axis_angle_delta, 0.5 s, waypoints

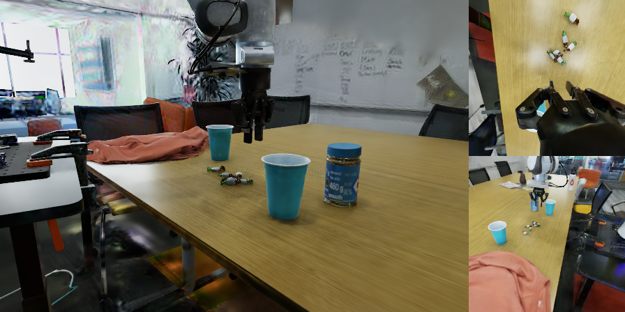R 581 -145 138, 0 2 -100, 96 28 1, 37. Camera 158 -759 267, 50 83 -23, 86 -51 0

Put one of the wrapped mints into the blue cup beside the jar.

position: 0.2 12.2 -2.1; rotation: -0.41 0.10 0.91 3.6; gripper: 3.6
